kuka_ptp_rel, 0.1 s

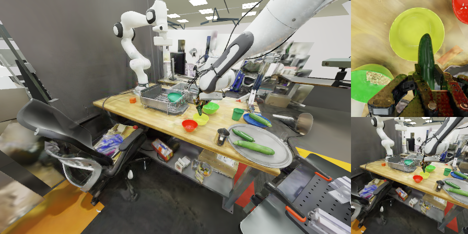R joints 18 45 -15 -99 10 158 21, 728 45 117, 26 -6 -96, 36 93 3, 26. Camera 200 522 468, 75 -39 -54, -45 -89 2

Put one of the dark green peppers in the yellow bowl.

PTP_REL {A1 0.05, A2 1.31, A3 0.21, A4 0.12, A5 0.19, A6 0.99, A7 0.02}
